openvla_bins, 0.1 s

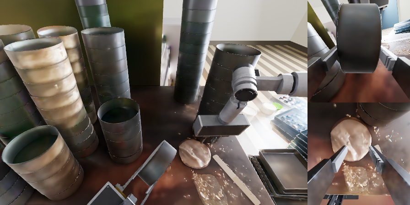R 226 161 615, -2 60 80, 100 -2 4, 40. L -20 238 480, 58 -51 64, 75 64 -17, 56. Base. Head -4 39. Camera 633, 1 -78 -63

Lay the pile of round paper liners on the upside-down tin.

128 128 128 128 128 128 113 127 129 131 146 111 154 41 128 128 128 128 128
